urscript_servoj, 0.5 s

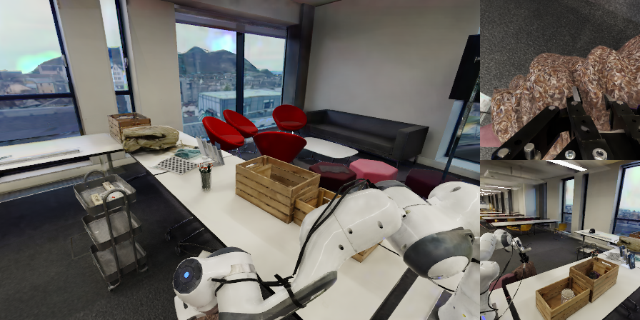R joints 64 63 -13 -60 -14 110 -57, 483 535 52, 24 -41 -88, -86 -51 0, 24. Camera 52 814 751, 74 -57 -36, -61 -79 1
servoj([1.1172, 1.1014, -0.2351, -1.0543, -0.2438, 1.9122, -0.9927])
rq_move(184)

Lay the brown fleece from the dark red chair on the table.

servoj([1.1144, 0.9883, -0.2356, -1.1278, -0.2258, 1.9004, -1.0227])
rq_move(255)
